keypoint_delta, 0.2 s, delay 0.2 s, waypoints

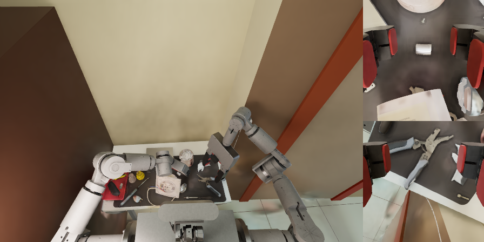R 204 1103 563, -12 99 -1, -52 -5 85, 106. L 7 1209 628, 19 93 31, 85 0 -53, 92. Camera 1259, 1 75 66, 100 -1 0

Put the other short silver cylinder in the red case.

R500500500500500500500500500 L499525501485501507514501490
